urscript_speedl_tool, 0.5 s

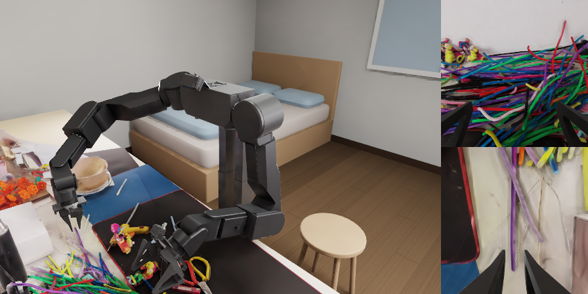R -509 697 870, 11 98 -17, -82 -1 -57, 21. L -187 614 569, -67 38 -63, -68 1 73, 99. Camera 730, 0 41 91, 100 0 0

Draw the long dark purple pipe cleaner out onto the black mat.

speedl(in_tool([-0.003, 0.002, 0.044, 0.01, 0.00, 0.02]), a=5) # right
rq_move(207) # right
speedl(in_tool([0.000, 0.000, 0.000, 0.00, 0.00, 0.00]), a=5) # left
rq_move(3) # left
